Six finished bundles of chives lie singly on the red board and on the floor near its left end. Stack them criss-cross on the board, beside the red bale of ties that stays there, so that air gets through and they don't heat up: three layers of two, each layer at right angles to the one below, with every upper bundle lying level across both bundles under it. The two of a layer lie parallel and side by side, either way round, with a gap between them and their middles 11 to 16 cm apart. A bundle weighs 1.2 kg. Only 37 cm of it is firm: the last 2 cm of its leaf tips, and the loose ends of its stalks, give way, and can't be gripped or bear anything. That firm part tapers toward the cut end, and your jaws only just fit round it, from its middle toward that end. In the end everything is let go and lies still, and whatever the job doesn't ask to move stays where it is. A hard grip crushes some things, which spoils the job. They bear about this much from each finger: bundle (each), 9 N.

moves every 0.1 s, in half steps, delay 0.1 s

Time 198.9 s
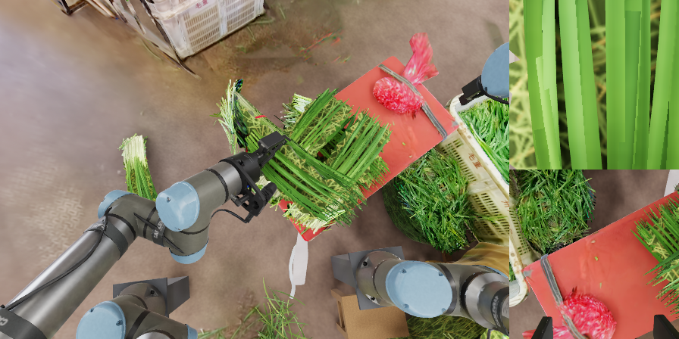C576 R630657330499600500401499483087 L516665304562559552462580454088

L640498564498486498500
L612522565
L591532558
L551538540
L529532527
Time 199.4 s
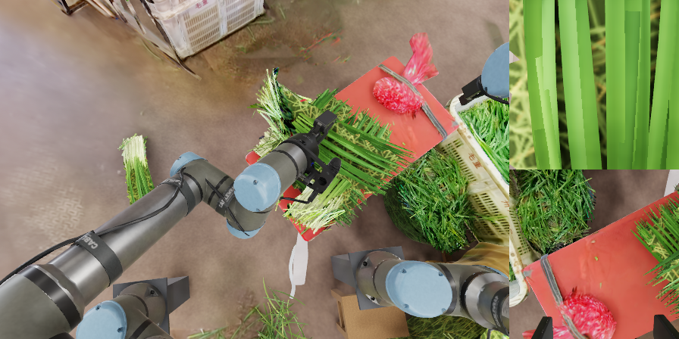C576 R630657330499600500401499483087 L543667316557560556467580449088

L507520511
L503508506
hold
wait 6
L502516504
L505532505502498502500
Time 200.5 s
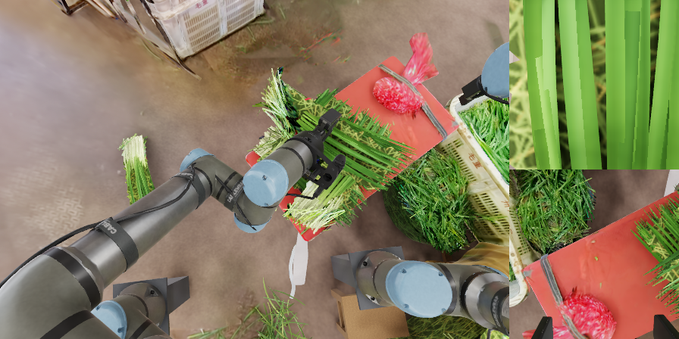C576 R630657330499600500401499483087 L545671319557559557467580449088

L504542504498500504500
L504540498496500504500
L499530494491502507500
L499522494487502510500
L500508498473504523500
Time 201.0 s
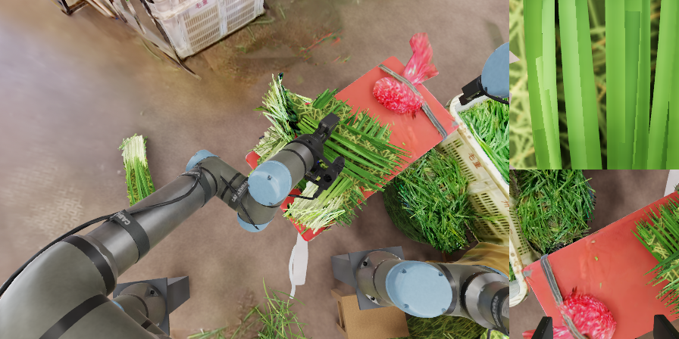C576 R630657330499600500401499483087 L546678319555563555464577447088

L502500502462506533500
L502500504454506540500
L505500505456506537500
L509500507458506535500
L511502509460506535500
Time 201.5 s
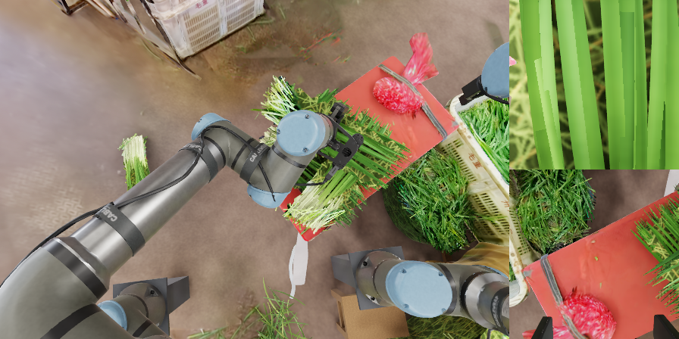C576 R630657330499600500401499483087 L547678320537588530446546430088

L511504511462506533500
L511506511462506533500
L509506509465504528500
L509506507471504526500
L501506508485502526500
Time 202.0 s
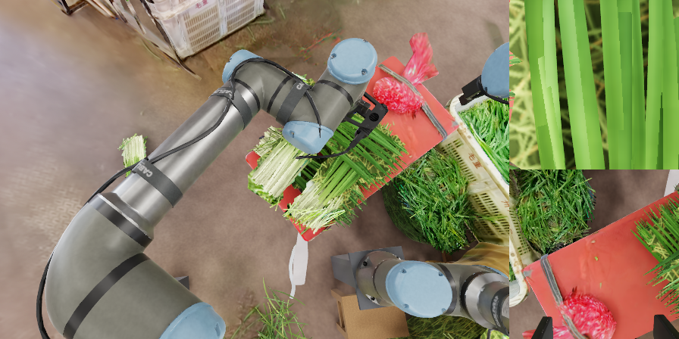C576 R630657330499600500401499483087 L549679323514599500436510424088

L499504508497502530500
L493502507507502529500
L493502505513502525500
L489502505510500515500
L487504506507500509500
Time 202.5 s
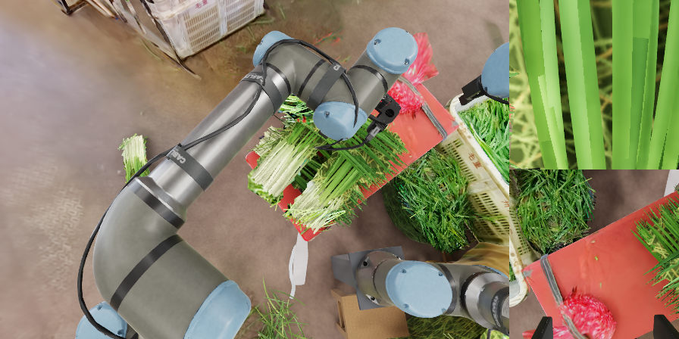C576 R630657330499600500401499483087 L548678325493600503434498425088

L485506508496500498500
L481506508489500491500
L475504513484500484500
L472500515484500484500
L479500512489500491500
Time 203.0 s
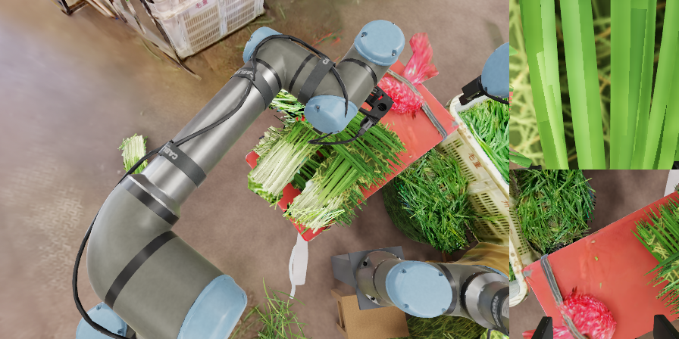C576 R630657330499600500401499483087 L545678328501600497434498425088

L490500503494498497500
L498502498
L498506496
L495506495
L495506495
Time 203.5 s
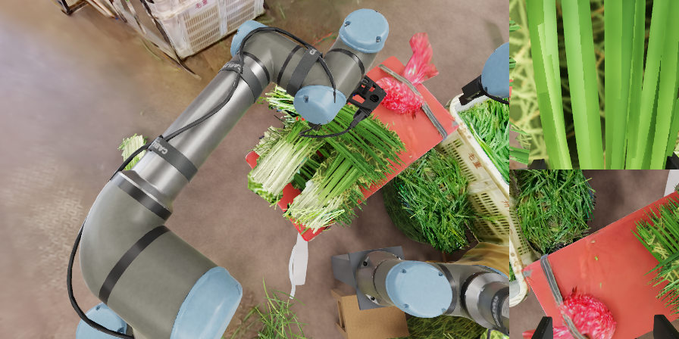C576 R630657330499600500401499483087 L544678329503600495435498424088

L496504496
L498504496
L498504496
L498506498
L498506498
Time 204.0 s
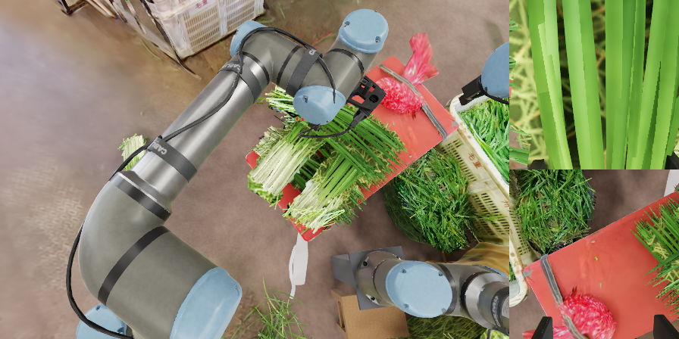C576 R630657330499600500401499483087 L544678329503600495435498424088

L498506498
L498506498
L498506498
L479480512496500496500
L463456528491500493500
L452414542493500493500
L458390541
L433416526
L405454513
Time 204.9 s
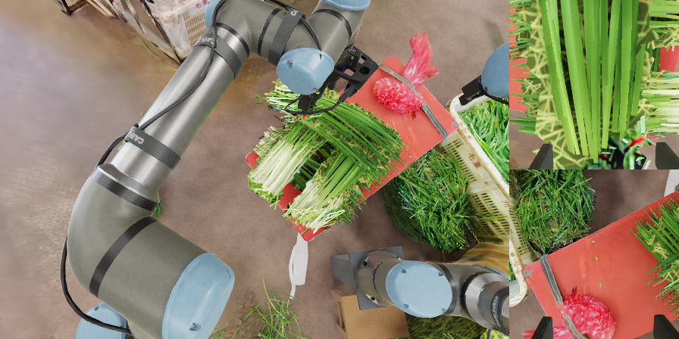C576 R630657330499600500401499483087 L535663336506599491434497425088

L371506503
L360528504
L350552505
L354558505500502500500
L356564505502506502500
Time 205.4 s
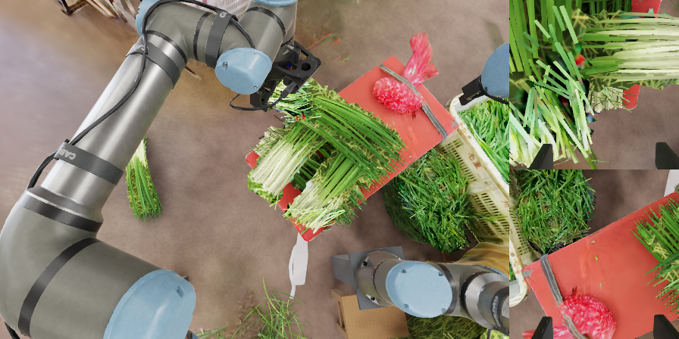C576 R630657330499600500401499483087 L502668337506599491434497425088

L358566504502508502500
L358570504502512502500
L358572504502514502500
L360576504502518502500
L362576504504518502500
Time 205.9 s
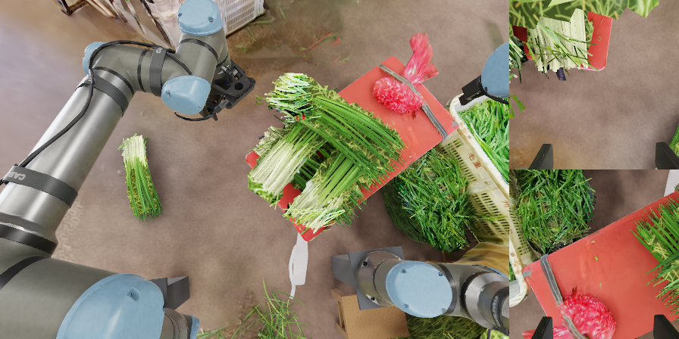C576 R630657330499600500401499483087 L473683338504600492428497431088

L364580504504520502500
L366580504504518502500
L366584504502518502500
L367586503502516502500
L367592503502516502500
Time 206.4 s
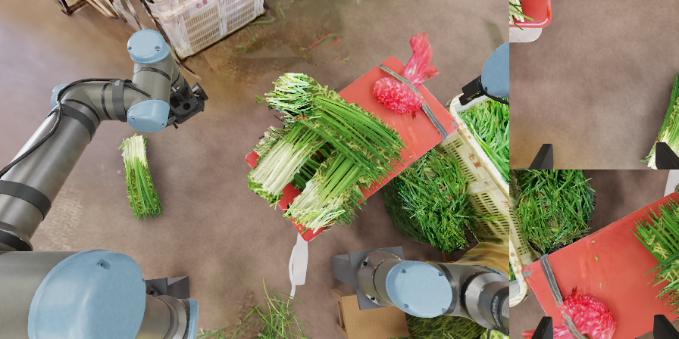C576 R630657330499600500401499483087 L442701339502600494419499442088

L369592503502516500500
L369596503502516500500
L371598503502518500500
L375600502502518502500
L377600502502518502500
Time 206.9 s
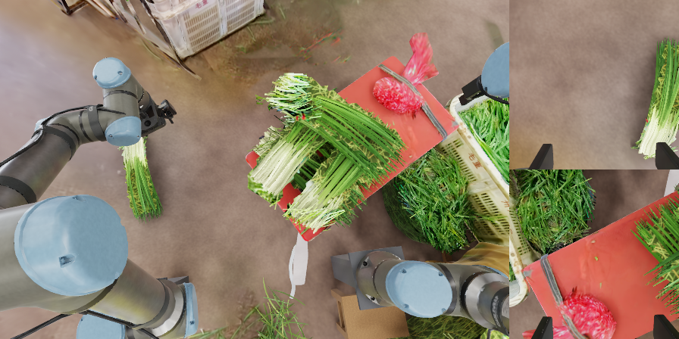C576 R630657330499600500401499483087 L412723340501600496412499453088

L379604500502518502500
L379608500502520500500
L383612501502518500500
L387614501502516500500
L392616503502512500500
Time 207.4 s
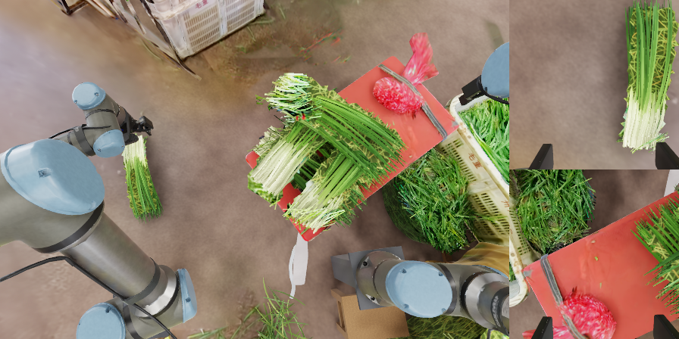C576 R630657330499600500401499483087 L384747341500600498406500467088

L394618502502512500500
L402626503502508500500
L408630503
L422636501
L432636502
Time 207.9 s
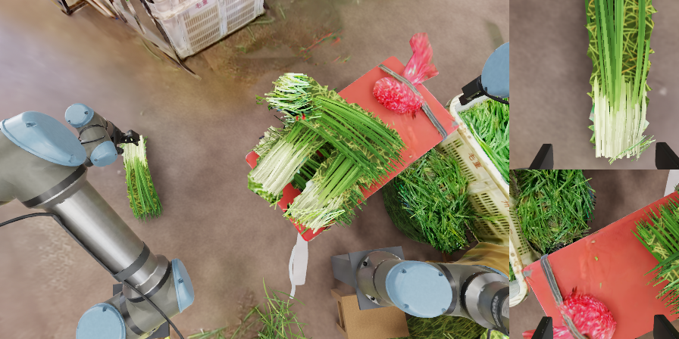C576 R630657330499600500401499483087 L359778341500600500404500473088

L454624501
L470608499
L488574499
L494552499
L498524500
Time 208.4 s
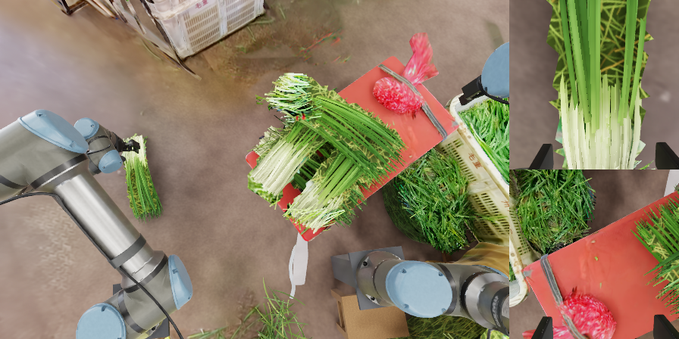C576 R630657330499600500401499483087 L353798342500600500404500473088

L500512498
hold
hold
L500526498502500500500
L500548498506498501500
L500568498502498500500
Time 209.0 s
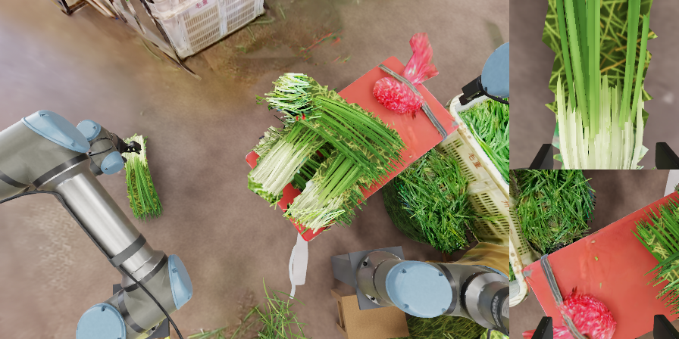C576 R630657330499600500401499483087 L353804341500600501404500473088

L502570500496498498500
L502572496
L505574491
L506564481
L507556475
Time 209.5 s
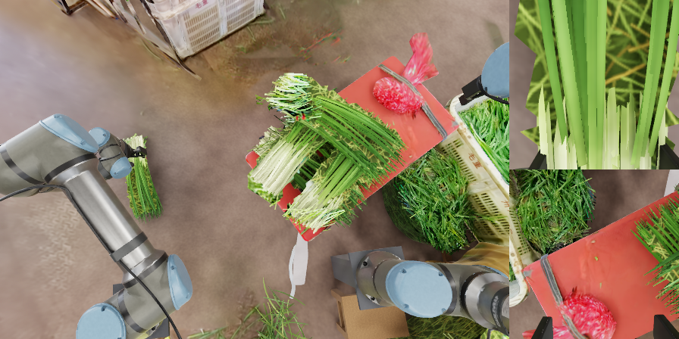C576 R630657330499600500401499483087 L353820340500600500404500472088

L508538465
L512530460
L512516460
L512510464
L508504469
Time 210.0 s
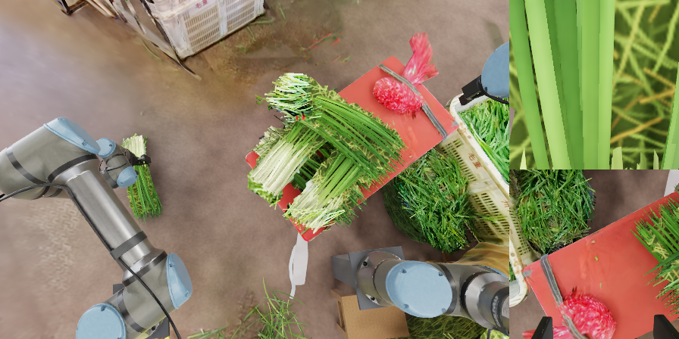C576 R630657330499600500401499483087 L355826333500600500404500472088

L507502471
L507498473
L507496475
L505492477
L504492479
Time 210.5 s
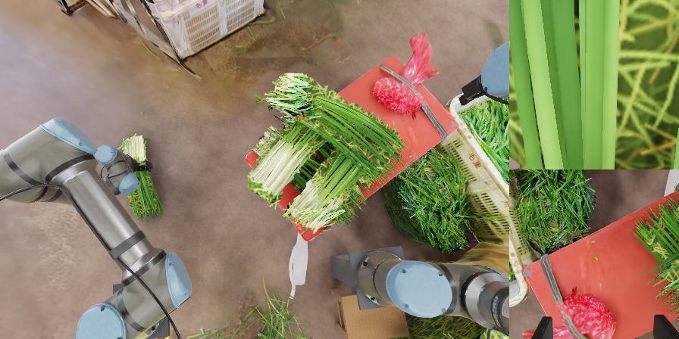C576 R630657330499600500401499483087 L357826326501600499404500472088

L504492479502500500500
L504492483502500498500
L504492485503500494500
L505492491503500492500
L503490494506500481500
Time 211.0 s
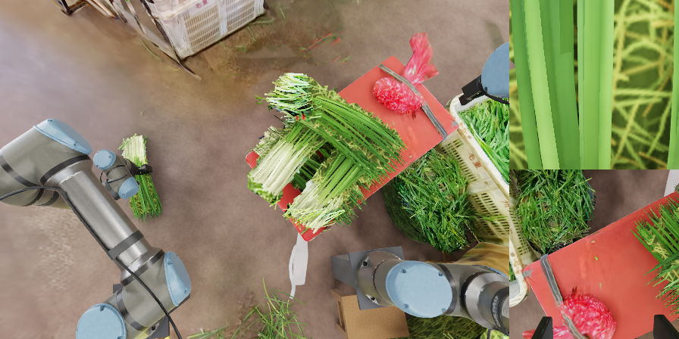C576 R630657330499600500401499483087 L358824322503600501404503472088

L502488500507500473500
L500484502513500456500
L500482504516500448500
L498482504519500439500
L496484504519500439500
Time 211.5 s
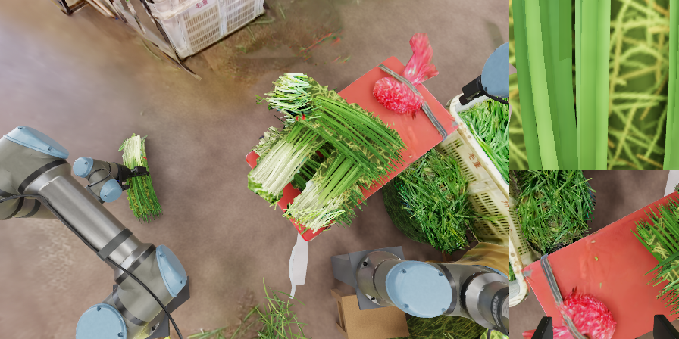C576 R630657330499600500401499483087 L360822321533594508410534474088

L495488505519500439500
L500492502517500440500
L498478502513500456500
L500462502509498471500
L500442500504498483500
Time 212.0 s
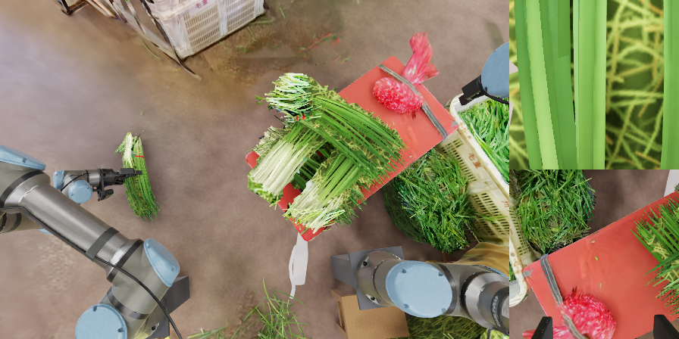C576 R630657330499600500401499483087 L359817322570569519434573481088

L496432502505500487500
L494452503503500494500
L498478502
L498496502
hold
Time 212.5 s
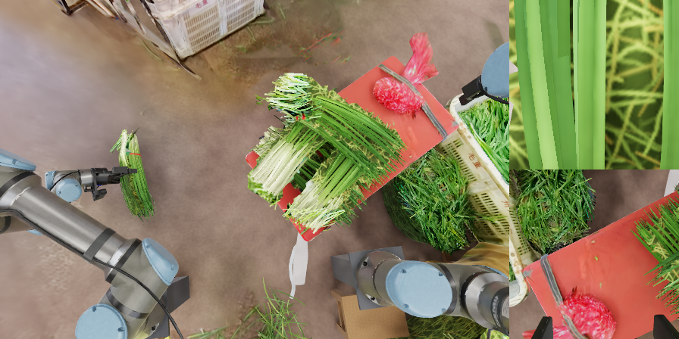C576 R630657330499600500401499483087 L359809322574564521438577482088

L498498502
L498498502
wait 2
L498484502
L500470500
L509438495
L519416490
L536382480
L551368472
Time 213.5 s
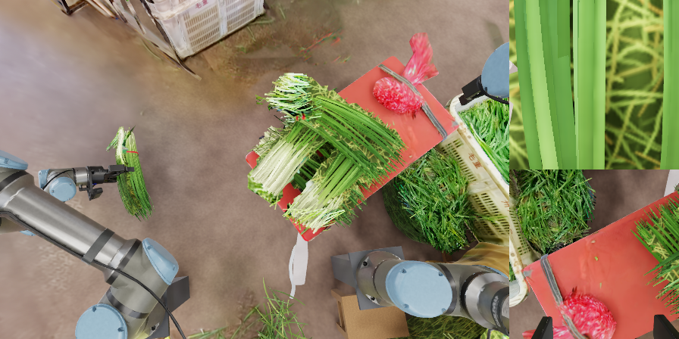C576 R630657330499600500401499483087 L361797321574564521438577482088

L572360463
L580364461
L592368459
L596374459
L606380460
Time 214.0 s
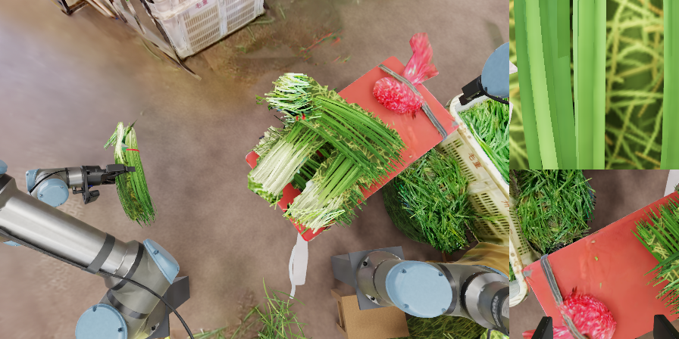C576 R630657330499600500401499483087 L378766312574564521438577482088

L608382459
L614386461
L614388461
L620392462
L623394466
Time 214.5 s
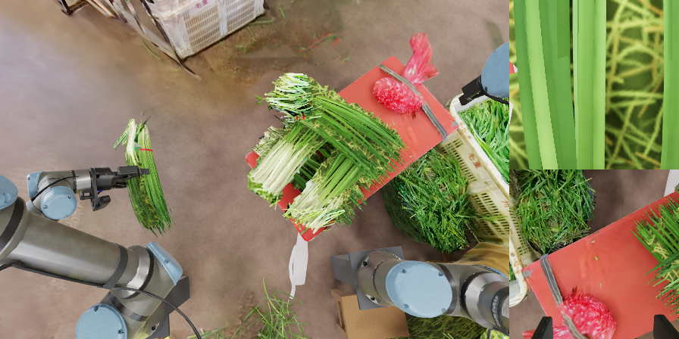C576 R630657330499600500401499483087 L403739303574564521438577482088

L627398469
L627400469
L630402471500498500500
L632404475500494500500
L634406478500482500500
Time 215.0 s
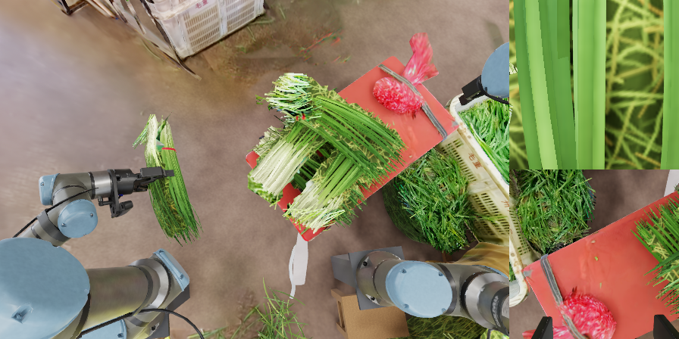C576 R630657330499600500401499483087 L435713296573564522438576481088

L635408480498474500500
L635410484498466500500
L636412488498464500500
L634418491498466500500
L590448494498478500500
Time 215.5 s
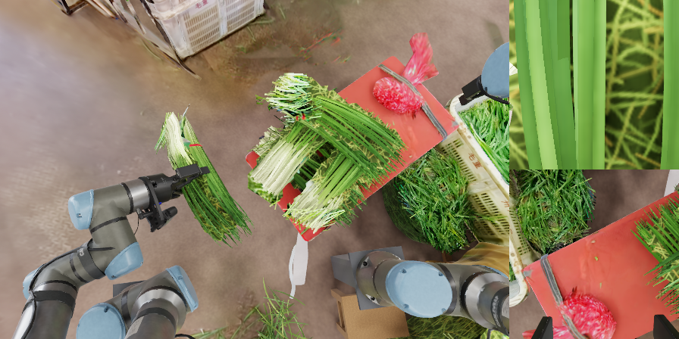C576 R630657330499600500401499483087 L462694293566565537444576467088

L594448495498480500500
L605444500498472502500
L645420499498464500500
L644426507498466500500
L648428509500472500500
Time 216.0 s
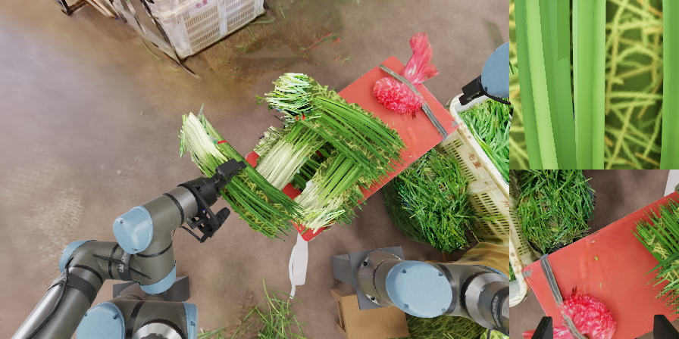C576 R630657330499600500401499483087 L492678292554567551454575452088

L651436515500484500500
L649442517500492500500
L629462521
L613478519
L572504516
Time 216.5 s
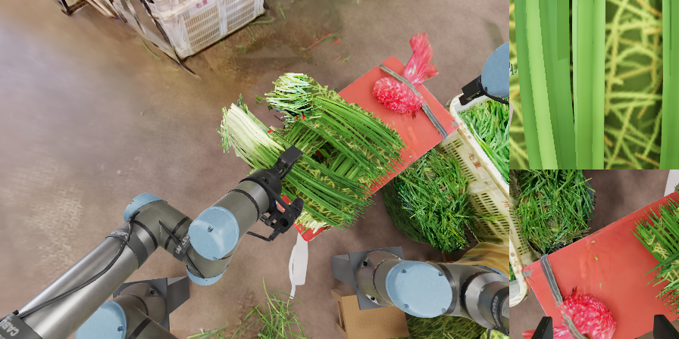C576 R630657330499600500401499483087 L521667295550567555457574448088

L548516513
L517516506
L511504505
L502496502
L502496502
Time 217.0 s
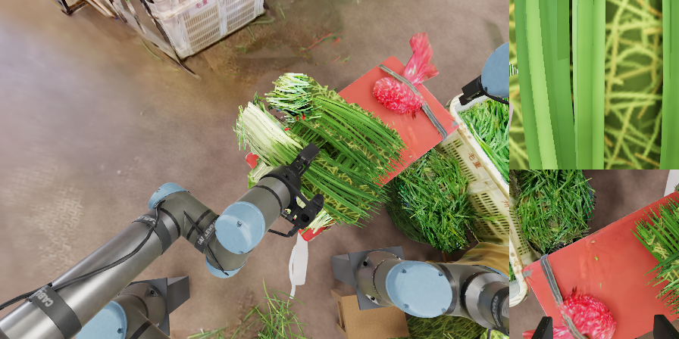C576 R630657330499600500401499483087 L529669297550567554457574448088

L502496502
L502496502
L500498502
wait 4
L500516500
L502532500502498502500
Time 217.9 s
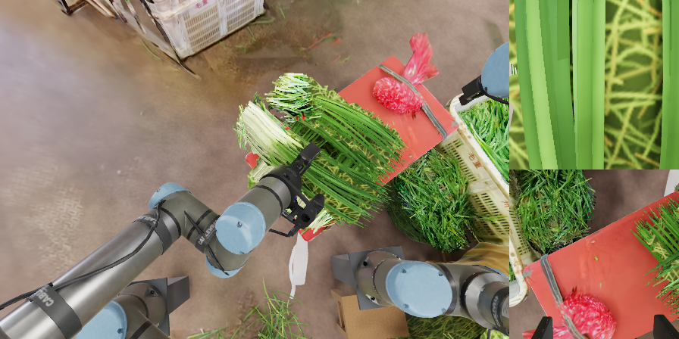C576 R630657330499600500401499483087 L529669297550567555457575449088

L502542498498498504500
L502540496
L498530496491500507500
L498524496487502510500
L500508500474502521500
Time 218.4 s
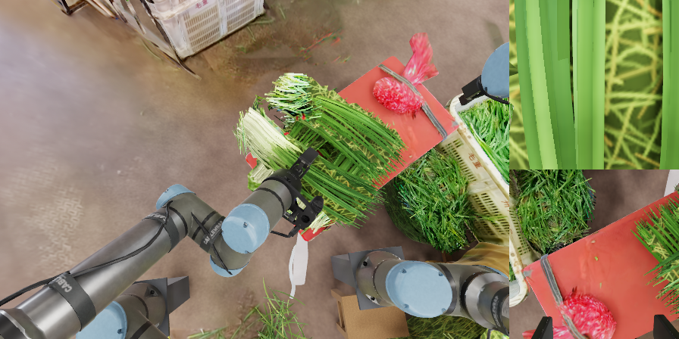C576 R630657330499600500401499483087 L529677297547570553455571446088

L504496504467502528500
L505494505460500535500
L507494505462502533500
L507498507463502532500
L509502507463502532500
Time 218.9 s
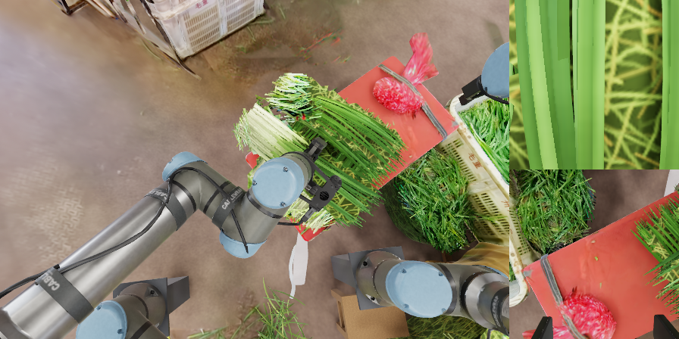C576 R630657330499600500401499483087 L530678298529591530441542431088

L509502509465500530500
L511504511465500530500
L509504509471500526500
L509502507474502521500
L501502506487500524500
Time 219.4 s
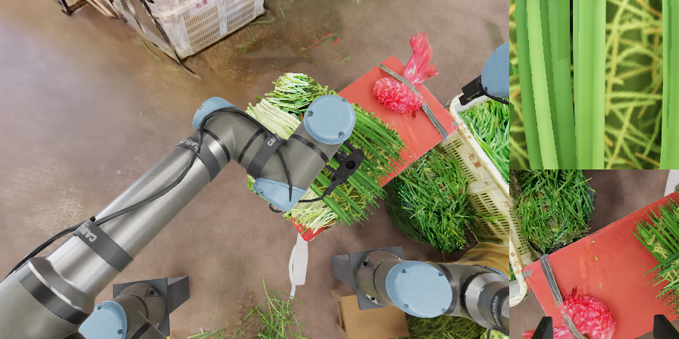C576 R630657330499600500401499483087 L532678300505600503435506425088

L497500508497500529500
L493498507509500529500
L493496507515502522500
L491496507512500515500
L489498509507500509500
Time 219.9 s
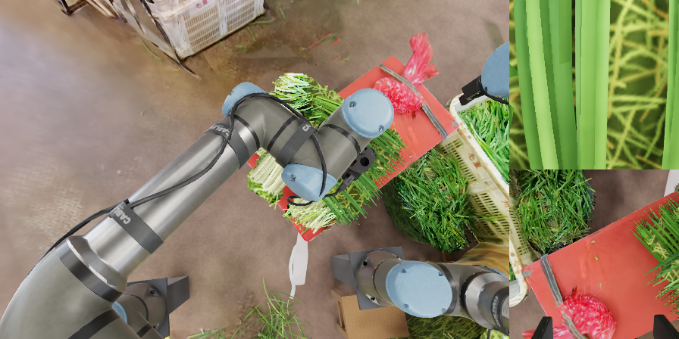C576 R630657330499600500401499483087 L531678302488599507434497425088

L487498510496500498500
L485498512491500489500
L480496516486500484500
L476492517486498484500
L481494512491500489500
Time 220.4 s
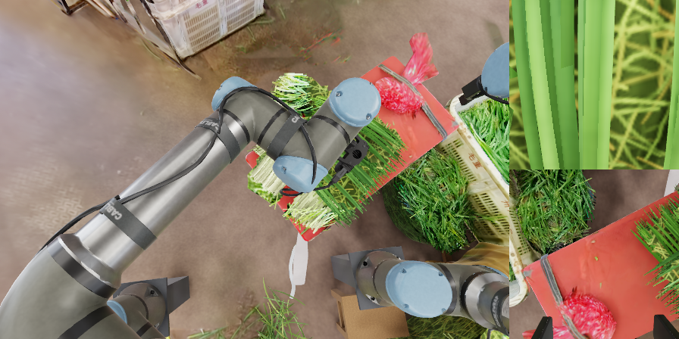C576 R630657330499600500401499483087 L528678305493600503434497425088

L490498501496500496500
L498502496
L498502496
L498502496
hold
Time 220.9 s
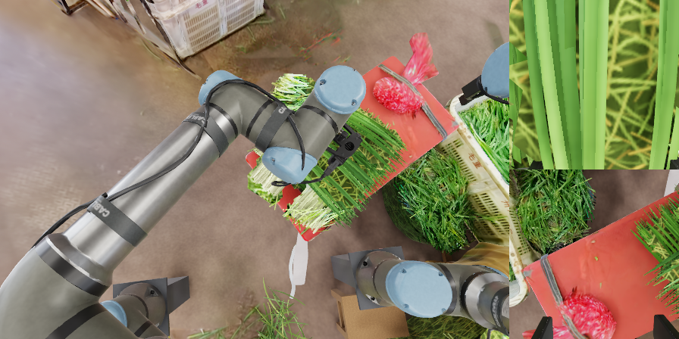C576 R630657330499600500401499483087 L526677306496600500434497425088

hold
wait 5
L500500500498500496500
L500500500495500495500
L502500500495498493500
L502500500495498495500
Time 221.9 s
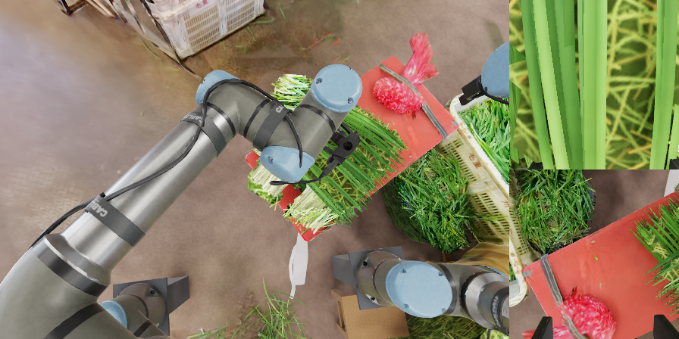C576 R630657330499600500401499483087 L526677306498600498434497425088

L498500502505500505500
L493498505514502516500
L493496509521502524500
L493496509521500524500
L499498506509500511500
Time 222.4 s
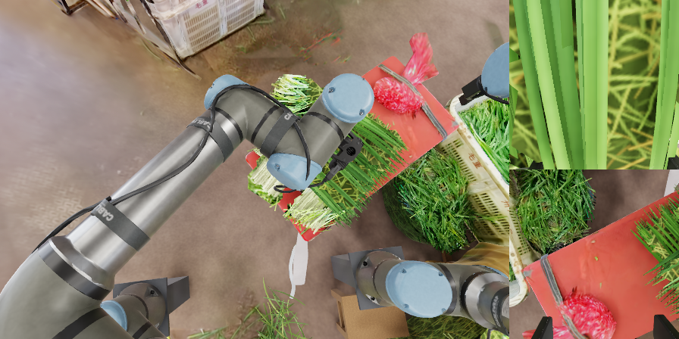C576 R630657330499600500401499483087 L525677306489599506434497425088

L500502504498500498500
L504504502481500478500
L504504500474498469500
L504502498470498465500
L506502497472498467500
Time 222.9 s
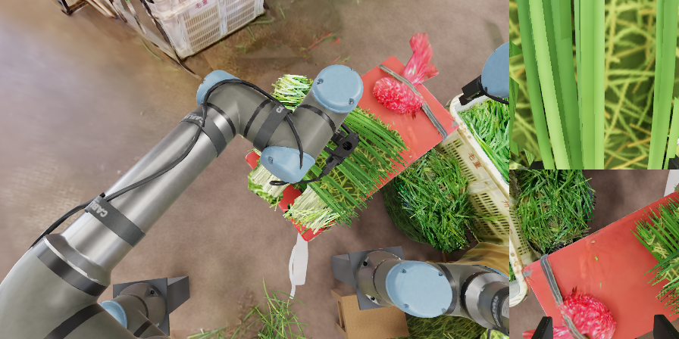C576 R630657330499600500401499483087 L526677306498600497434497425088

L500500500486500482500
L496500502498500496500
L491498509514500516500
L489496511523500527500
L488496516528500531500
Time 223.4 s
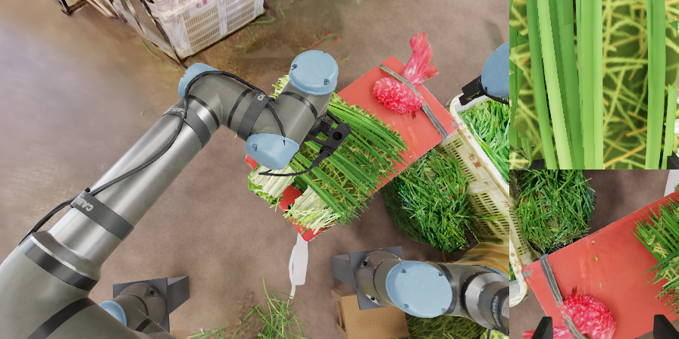C576 R630657330499600500401499483087 L524677307501600495434497425088

L488494516526502529500
L486496518518500520500
L486496518512500515500
L482496518502500502500
L482496518493500493500
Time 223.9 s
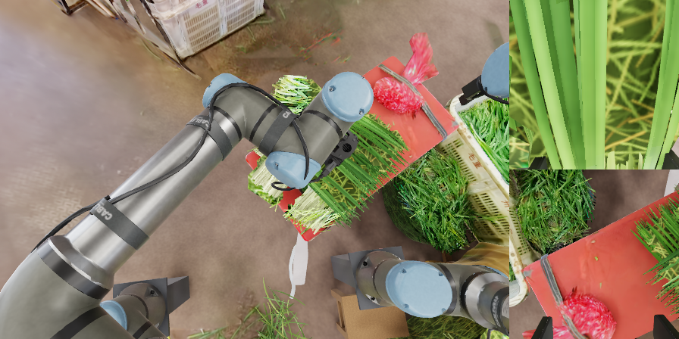C576 R630657330499600500401499483087 L521676310486599508435497424088

L487498514493500491500
L495498507
hold
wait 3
L488472516495500495500
L473446527491500489500
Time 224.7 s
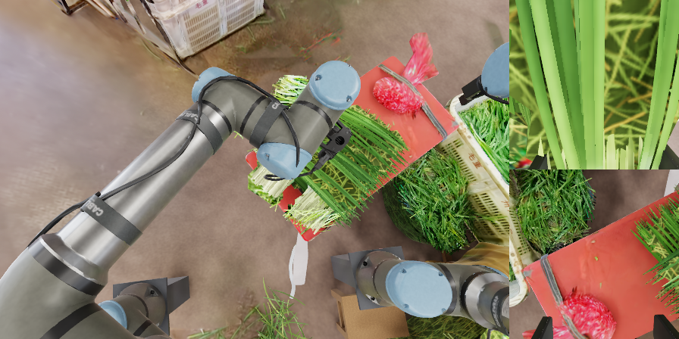C576 R630657330499600500401499483087 L519675312490599504434497425088

L464408536486500484500
L467392532486500484500
L460382517491498489500
L450386502497498494500
L410404484
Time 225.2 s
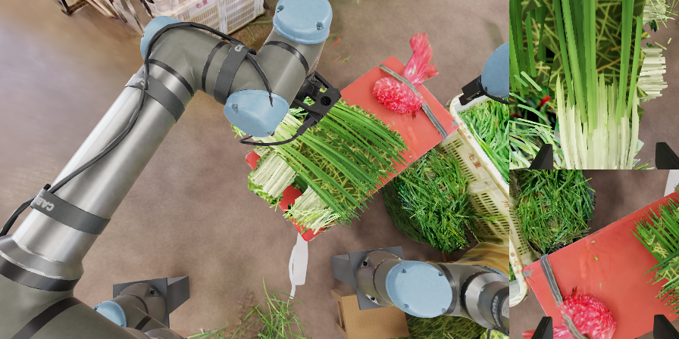C576 R630657330499600500401499483087 L510651317499600496434497425088

L379418480
L350444473
L348458473
L342476472
L342480472
